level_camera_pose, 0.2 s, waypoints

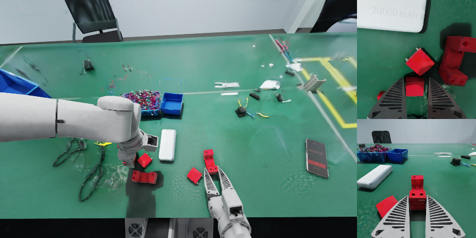R 107 601 126, -11 50 86, 99 0 12, 41. L -228 610 186, -24 97 -2, 1 -2 -100, 58. Camera 630, -4 85 53, 100 5 0
R527650281489550586599500512041 L443652297476597498501498400058

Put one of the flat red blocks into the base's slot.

R527650282490550586599500512030 L444653297476597499501499400040
